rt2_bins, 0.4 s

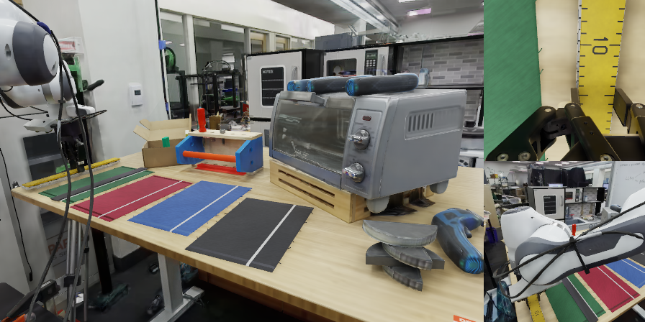R 522 602 25, 1 -1 -100, 3 100 -1, 36. Camera -16 -410 305, 81 52 -28, 53 -85 -5

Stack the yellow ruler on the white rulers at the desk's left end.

0 128 128 128 128 128 128 255
